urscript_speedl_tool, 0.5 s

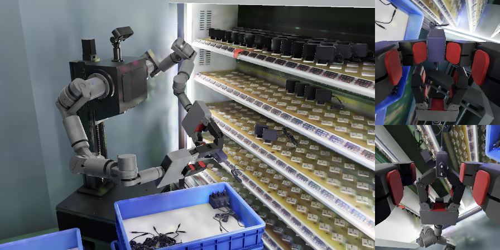R 95 683 1442, 70 12 70, -43 86 29, 106. L 142 694 1511, 43 48 -77, 41 -86 -31, 7. Camera 1076, 0 34 94, 100 0 0

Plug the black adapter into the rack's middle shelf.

speedl(in_tool([0.001, -0.001, -0.001, 0.00, 0.00, 0.00]), a=5) # right
rq_move(0) # right
speedl(in_tool([0.031, 0.007, -0.029, -0.03, 0.09, 0.24]), a=5) # left
rq_move(255) # left
